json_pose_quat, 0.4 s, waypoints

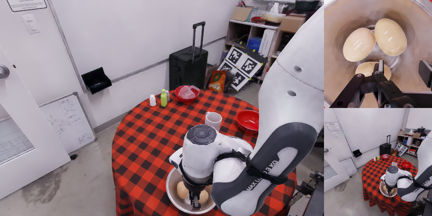R 472 230 58, 0 0 -100, -72 69 0, 56. Camera 313 486 719, 59 -50 -63, -67 -74 -4
{"arm": {"position": [0.472, 0.230, 0.058], "rotation": [0.002, -0.391, 0.921, 0.000], "gripper": 0.056}}

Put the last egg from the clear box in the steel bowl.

{"arm": {"position": [0.469, 0.228, 0.058], "rotation": [-0.001, -0.391, 0.920, -0.001]}}
